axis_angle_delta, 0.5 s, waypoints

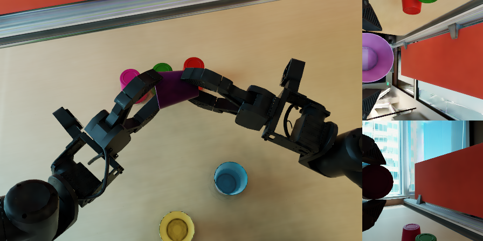R 439 -31 230, 58 82 0, 0 0 -100, 62. L 446 14 234, 58 -82 0, 0 0 100, 96. Camera 159 38 771, 35 -7 -93, -21 -98 0

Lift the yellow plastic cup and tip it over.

right position: 0.1 -1.3 -0.1; rotation: -0.79 -0.44 0.42 7.2; gripper: 5.0
left position: -2.1 3.3 -0.5; rotation: 0.67 -0.52 -0.53 8.0; gripper: 10.8
